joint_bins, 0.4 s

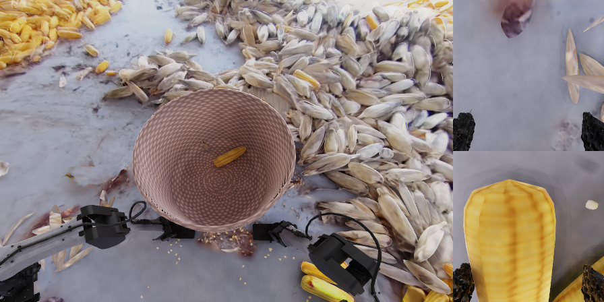R joints -145 113 82 -63 7 103, -293 -413 48, -1 13 -99, 93 37 4, 77. L joints 120 106 117 -84 0 0, -201 571 242, -15 25 -96, 87 50 -1, 78. Camera -130 -38 954, 50 3 -86, 2 -100 -2

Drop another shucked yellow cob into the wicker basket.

127 131 121 138 127 127 212 128 128 128 128 128 128 211
